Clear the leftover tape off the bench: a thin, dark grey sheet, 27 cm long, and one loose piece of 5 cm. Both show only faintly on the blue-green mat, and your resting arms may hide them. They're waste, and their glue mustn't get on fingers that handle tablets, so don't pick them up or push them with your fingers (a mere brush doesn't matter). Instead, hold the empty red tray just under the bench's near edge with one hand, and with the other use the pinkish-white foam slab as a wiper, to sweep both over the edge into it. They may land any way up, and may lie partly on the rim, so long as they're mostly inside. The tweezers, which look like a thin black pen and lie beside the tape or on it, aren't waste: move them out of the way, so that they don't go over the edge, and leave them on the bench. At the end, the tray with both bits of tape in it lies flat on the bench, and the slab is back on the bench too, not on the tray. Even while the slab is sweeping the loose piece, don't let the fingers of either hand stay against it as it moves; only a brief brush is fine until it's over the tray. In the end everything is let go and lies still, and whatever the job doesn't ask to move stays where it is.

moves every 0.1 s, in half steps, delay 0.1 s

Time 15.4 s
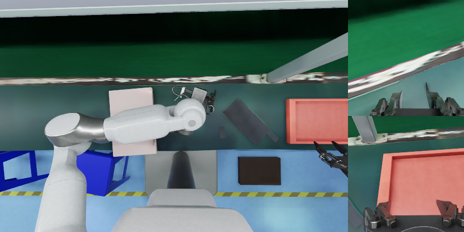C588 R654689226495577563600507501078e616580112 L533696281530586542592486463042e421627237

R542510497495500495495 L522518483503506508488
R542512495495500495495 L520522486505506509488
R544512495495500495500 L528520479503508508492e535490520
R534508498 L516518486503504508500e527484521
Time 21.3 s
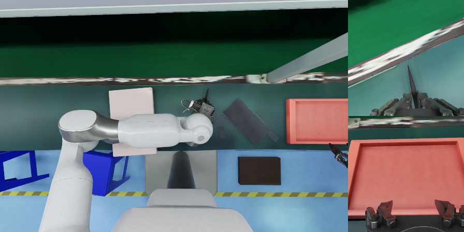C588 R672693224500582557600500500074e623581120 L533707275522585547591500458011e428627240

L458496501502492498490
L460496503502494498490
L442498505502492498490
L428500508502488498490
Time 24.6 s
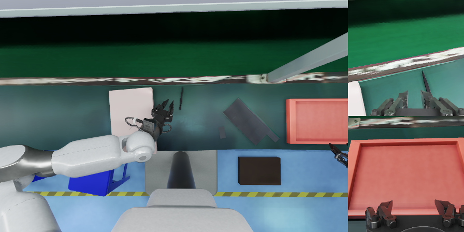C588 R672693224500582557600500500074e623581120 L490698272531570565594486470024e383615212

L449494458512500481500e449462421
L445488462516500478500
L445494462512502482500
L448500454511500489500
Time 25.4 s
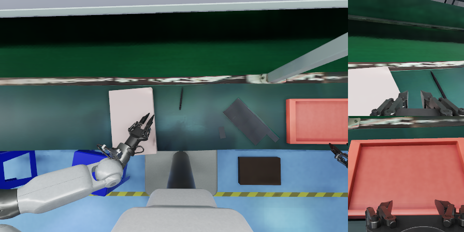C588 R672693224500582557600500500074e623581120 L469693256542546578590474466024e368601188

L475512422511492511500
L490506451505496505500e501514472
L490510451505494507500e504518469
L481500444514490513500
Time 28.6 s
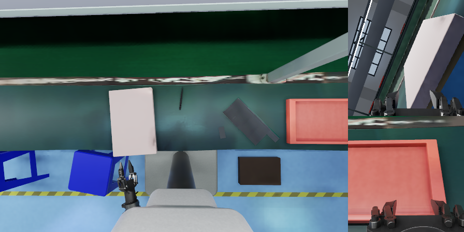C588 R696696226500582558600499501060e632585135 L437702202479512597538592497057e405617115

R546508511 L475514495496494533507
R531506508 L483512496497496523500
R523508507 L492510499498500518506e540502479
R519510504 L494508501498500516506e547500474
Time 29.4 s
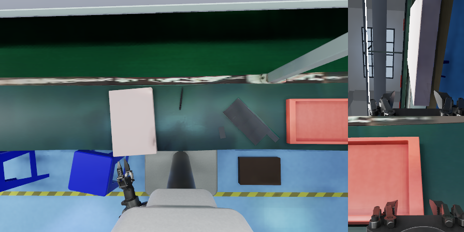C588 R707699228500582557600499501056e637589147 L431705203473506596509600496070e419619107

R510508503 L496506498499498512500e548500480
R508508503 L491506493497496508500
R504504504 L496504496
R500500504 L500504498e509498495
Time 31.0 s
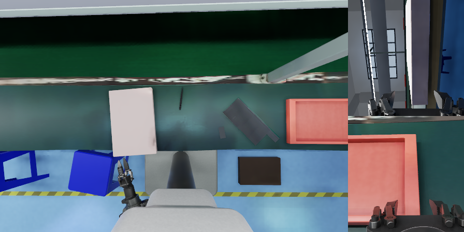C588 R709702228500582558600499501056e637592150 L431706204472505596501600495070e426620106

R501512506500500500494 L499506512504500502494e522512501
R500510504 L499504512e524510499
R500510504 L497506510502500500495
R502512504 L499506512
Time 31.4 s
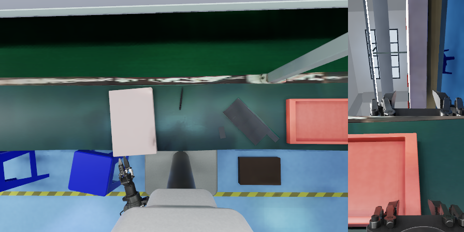C588 R708705230500582558600500501051e637594152 L431708206473503596501600497065e429622106

R502510504 L499506512504500502500
R500510504 L501506512504500502495
R500512504 L501506512
R500512502 L499504510
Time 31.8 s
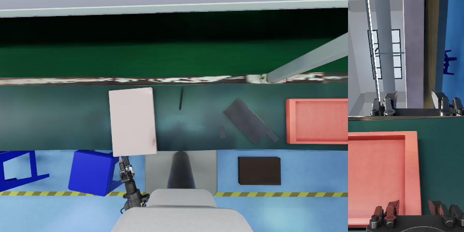C588 R708707230500582558600500501051e637596153 L431709208473501596500600499059e430625108

R500512502500502500495 L499502510
R500514502500502500495 L499500510
R502514500 L499498508
R502508500 L497498508
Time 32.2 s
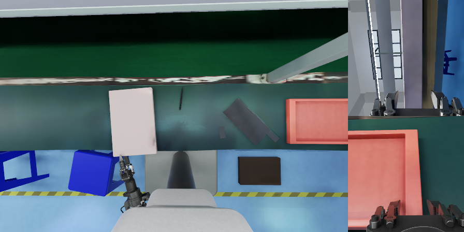C588 R708709231500582558600500501047e637598154 L431710209473501596500600499058e430626109

L497498512
R502502496 L496496515
R502502496 L495496513
R502502496 L495496513
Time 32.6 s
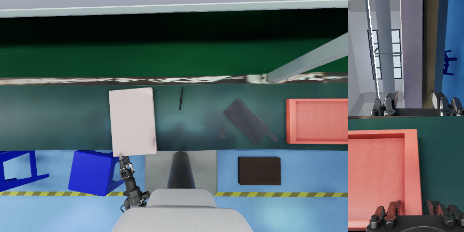C588 R708709232500582558600500501047e637598155 L431710210473501596501600499058e430626109

L495496513
L496496515
L495498513
R500500500 L500500500
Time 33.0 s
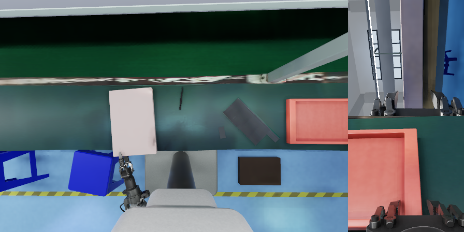C588 R708709231500582558600500500047e637598155 L430710212473501596501600499058e429627109

hold
hold
hold
R500500500500500500493 L500498500500500500483
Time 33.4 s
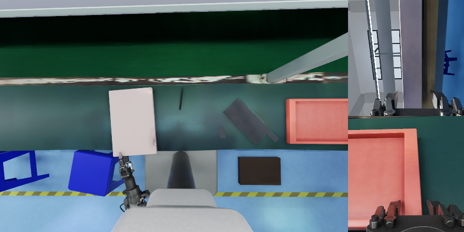C588 R708709231500582558600500500047e637598155 L430710212473501596500600499058e430627109

R500500500500500500493 L502500498500500500483
R500500500500500500460 L502498498500500500460
R500500500500500500460 L500498500500500500460
R500500500500500500470 L500502500498500500468
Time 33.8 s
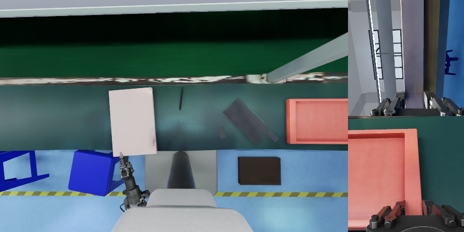C588 R708709232500582558600500500028e637598155 L430709212473500596500600500031e430627109

R500500500500500500473 L500504500498500500471
R500500500500500500473 L500504500498500498471
R500500500500500500473 L500504498498500498471
hold
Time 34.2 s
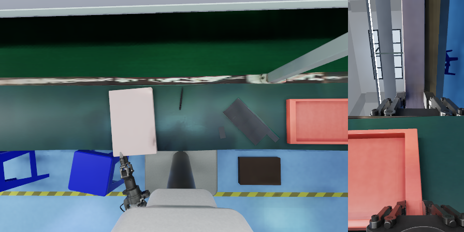C588 R708709232500582558600500500027e637598155 L430709212473500596500600500030e429626109

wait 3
R500488498 L502490502
R498474496 L502476504498502498490
R482464482 L510458515497510492490
R468460467 L517444524496516486490
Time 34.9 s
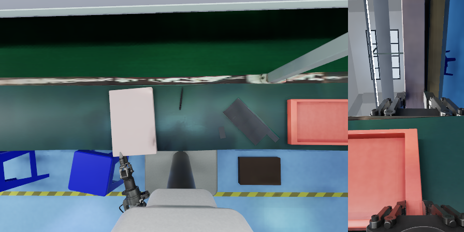C588 R708706231501582558600499500027e637596151 L430707212474503597502600497030e427623108

R456476447502498502490 L522446532496518484490
R450490437 L526456535494518483490
R455498441 L522464532496516484490
R454496447502500502490 L522466530496518484490
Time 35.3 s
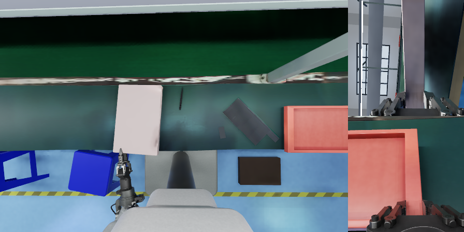C588 R700702221500581559600500500027e633589138 L434699218487510599512599491030e415615107

R452496447 L522468532494520483490
R456498447 L520466530494516483490e455468511
R456496447502500502490 L522466532494516485490e459470513
R452494447504500502490 L524468531494518483490
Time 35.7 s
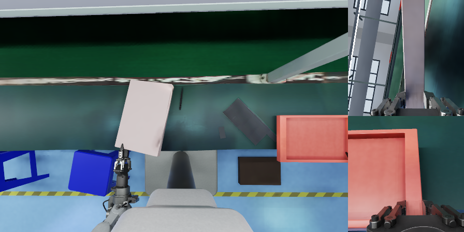C588 R691702211499580560600500501027e628585127 L439694224502517599523596483030e404608110

R454496447 L520468530496516484490
R454496447502502502490 L521470528494516485490
R454494447 L525474527492518483490
R456496447502500502490 L523472527492516485490
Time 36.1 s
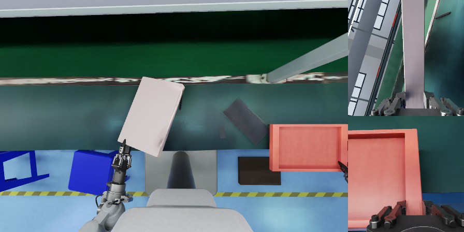C588 R682701201499579561600501500027e621582118 L444690229516522596532591474030e395603114

R456496447504500502490 L525474527492514485490
R452496447 L529474527492516483490
R452498447 L525476525492516485490
R450500449 L525478525492516485490
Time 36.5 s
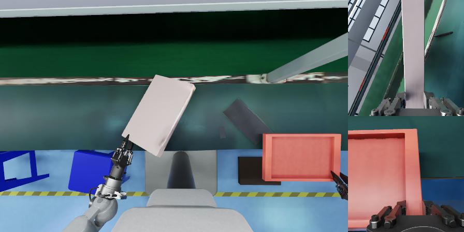C588 R674700192499578563600501500027e614579111 L449687233528526592538586465030e387600120

R446504450e456492465 L529480525490516483490
R448506454e458494469 L525482523492516485490
R447508460 L524486519492516485490
R441512461 L524496515488516485490
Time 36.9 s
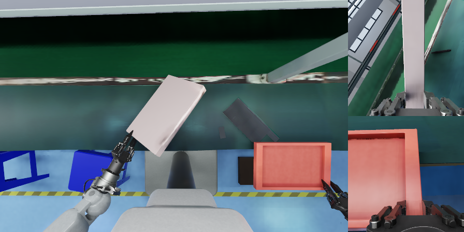C588 R663701181499578562600501500027e605577103 L455684237544529585543576452030e380597128

R441514463498500500490 L522496516490514487490
R443516462496500500490 L522498516490514487490
R439516463 L523504511488514485490
R442514465496500500490 L519506510488514485490
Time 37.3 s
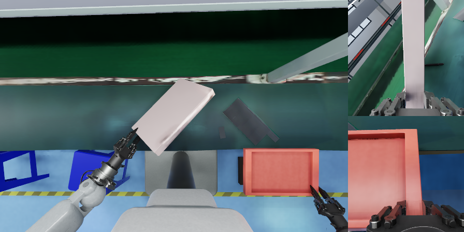C588 R652704173499579561600500501027e598574099 L460684240556531577545567440030e376597135

R442516465 L521508510488514485490
R438516465498500500490e449500478 L521508512486514485490
R442516465e451502478 L519506510488514487490
R443522476500502500490 L519506512488516487490
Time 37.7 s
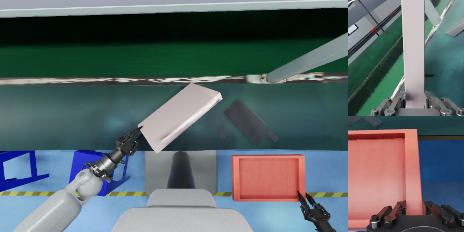C588 R642708166499581559600500501027e591573095 L464686241566532568546556431030e373598141

R440532485 L523510511486516484490
R443530491500502502490 L518508512488512487490
R448536500 L517510508489512489490
R446544506e500518500 L521510508486516485490
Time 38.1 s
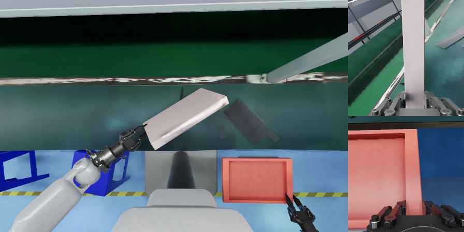C588 R630714161501582557600499500027e584575093 L470688242577530556542542420030e373604148

R447544510e508518503 L517512510488514487490
R446544518 L517520506487516489490
R447542530 L524526499482520488490
R459528529 L515518504489514493490
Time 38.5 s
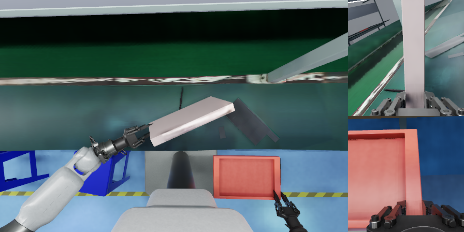C588 R621723162501582557600499500027e584578093 L475691242587528542534529410030e374610153

R465512548e521508508 L513520505489512493490
R471506564e531504510 L520524498485518490490
R467500564 L516522502487516493490
R476498555 L511518505489512495490
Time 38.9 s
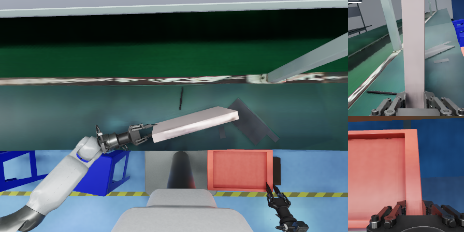C588 R614726171501582557600499499027e586581094 L479695241593526528524518404030e377618159

R482496550 L510516501491510495490e521536512
R484494550 L510516501491508495490e523534507
R487496542e521504508 L507512505494506497490
R488496534e521502508 L503508506496504498490
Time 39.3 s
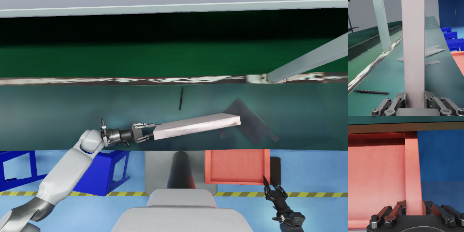C588 R612726179501582557600499499027e587583094 L481698240595524518516511402030e381625162

R487498524 L504506502496504498490
R490498521 L504506500496504498490
R492498521 L504504502498502496490
R493496523 L504506502498502496490e516518498
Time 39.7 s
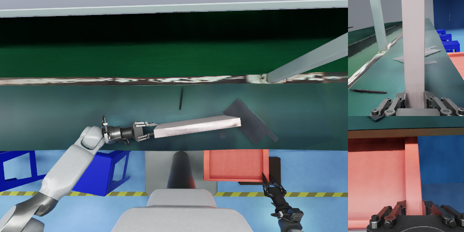C588 R610726182501582557600499499027e590584095 L482700240596523515513508401030e382627164

R493496523 L506506501496504498490e516520498
R493498523 L503504506
R494498517 L501500506
R495498511
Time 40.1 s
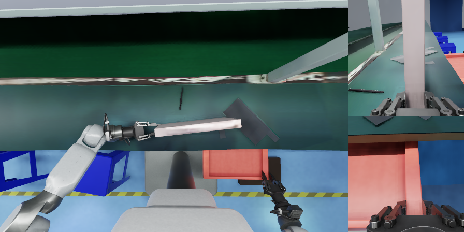C588 R610726185501582557600499499027e590584096 L483701240597523512511506401030e385630164

R497498506
R497498506
R497498506
R497500506
R498500504
R498498504
R498498504
R498498504
R498498504
R498498504 L502504500
R498498504 L504508500
R498498504 L504512498
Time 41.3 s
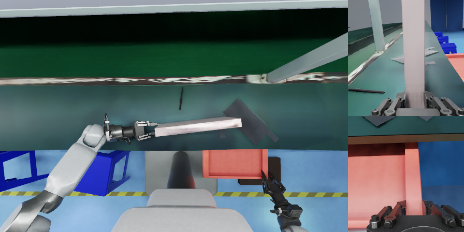C588 R609726185501582558600500499027e590585096 L483701241597523512511506401030e385630164

R498498504 L504512498
R498498504 L502512496
R498498504 L500514496e515516494
R498498504 L500516496e517516492
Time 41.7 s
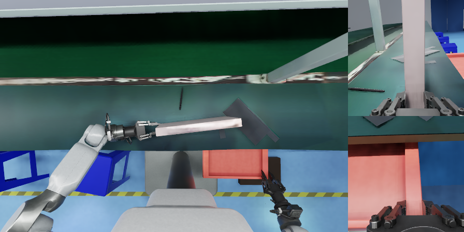C588 R609726185501582558600500499027e590585096 L484702241597522513511506401030e386632164

R498498504 L498516496
R498498504 L496516496
R498498504 L497516494
R500500500 L500500500500500500490
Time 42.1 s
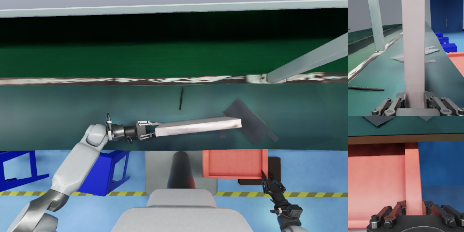C588 R609726185501582558600500499027e590585096 L484704241597521512511507401030e388634163

hold
hold
hold
L500502498500504504490
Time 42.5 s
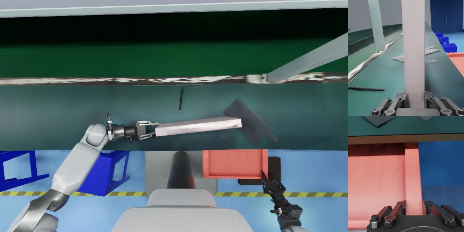C588 R609726185501582558600500500027e590585096 L484704241597521512511506401030e388634164

L498502498499508506490
L498504496499514506490
L499504494500516504490
L502504498500518504490
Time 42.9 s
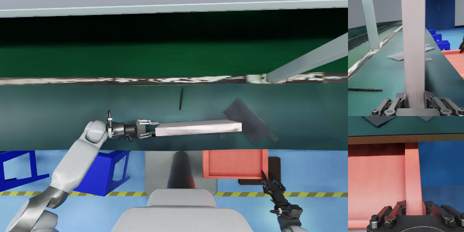C588 R609726185501582558600500500027e590585096 L484704241597524506505507400030e388634167

L504504496500524504490
L504504483500520504490e512514521
L505504471500514504490e506506501
L504504449498508504490
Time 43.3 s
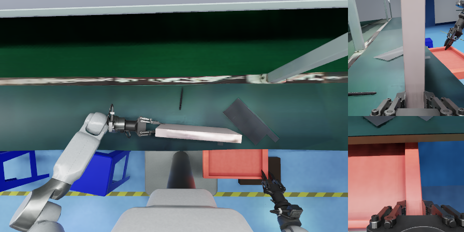C588 R609726185501582558600500500027e590585096 L485704239596527494491508401030e389636171

L503504441499504506490
L501504454
R500500498 L499504458
R499500494 L498504462498502504490
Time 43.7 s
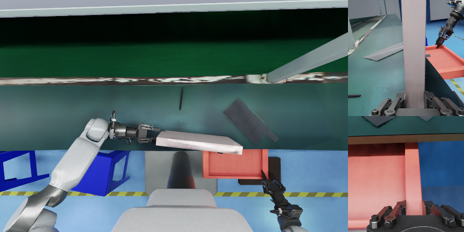C588 R609726185500581558600500500027e590585096 L485704231595529492490507401030e387633167

R499500494 L498504464
R499500494 L499504472e499496478
R501500490 L499504476500502504490e502498480
R500500486 L499504478
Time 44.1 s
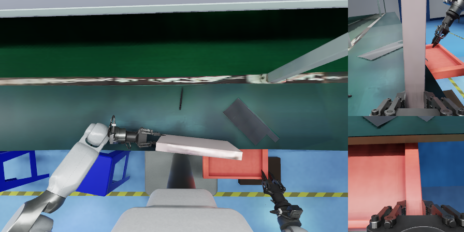C588 R609725185500581559600500500027e590584096 L485704227595531492489507401030e386631163

R502502484 L499504476
R504504479 L497504478498500504490
R503506477 L498504480
R503506475 L499504478
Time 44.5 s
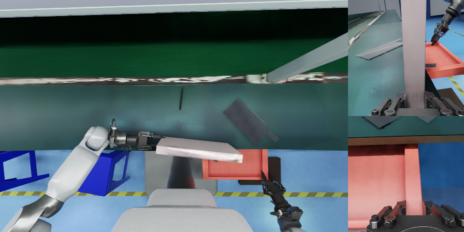C588 R609725185500580559600500500027e590584096 L485704224594532493490507401030e385630161

R504506479e506490501 L498504486
R504506483e508492503 L499504490
R507506487 L497504492
R507504487 L497504492
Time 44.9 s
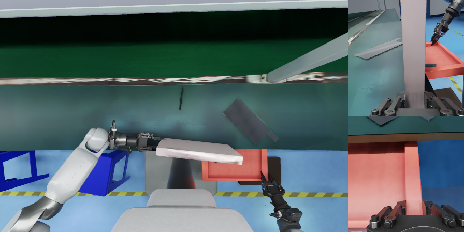C588 R608725183500581559600500500027e590583096 L485704222594532493490507401030e385629160

R507504487 L497504492
R507504489 L497504492
R505504491 L499504492
R503502494 L499504494
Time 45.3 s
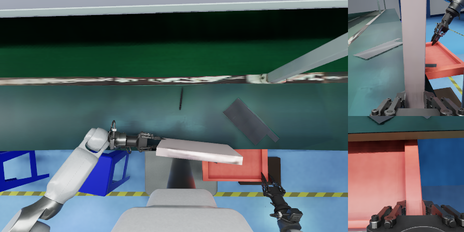C588 R609725182500581559600500500027e590583096 L485704222594533492490507401030e385629160

R502502496 L500502496
L500502496
L500502496
L500502496
R502500500 L502490504
R504500502 L507476511498502502490
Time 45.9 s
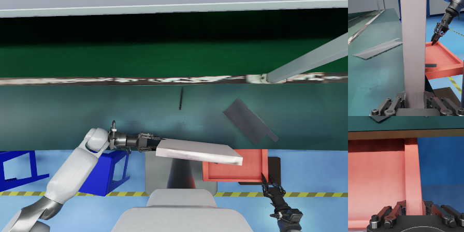C588 R609725182500581558600500500027e590583096 L485704222594533492489507401030e385629160

R506500501 L526464533
R508500503 L542456553500498498490
R508498503 L540462546
R508498503 L543476543
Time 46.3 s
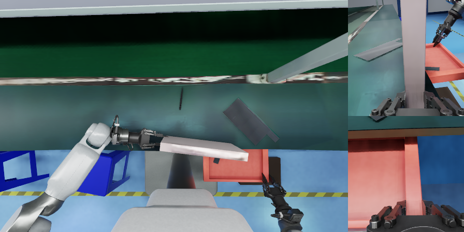C588 R610726181500582558600500500027e591583096 L489700226593535490488504401030e386631163

R508498503 L554488550502496498490
R510500503 L561488557504496496490
R506498503 L537490540
R507498505 L537492540502496498490
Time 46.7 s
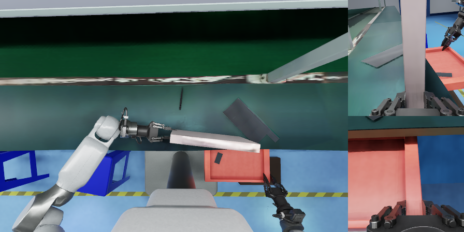C588 R612726181500582558600500500027e592583096 L499698234594534491489504401030e392637169

R507498507 L548494549
R509498505 L561488559
R507498505 L537492542
R507498505 L537492540502496498490
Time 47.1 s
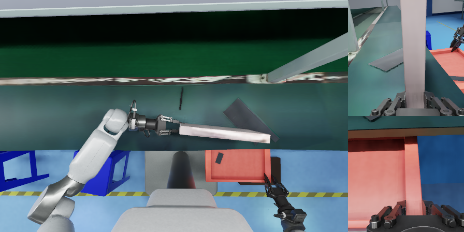C588 R613726181500582558600500500027e592583096 L508698242594534492490504401030e398643174

R507498507 L550494549
R509498507 L563488559
R507498507 L539490542
R507498505 L537492542502496498490
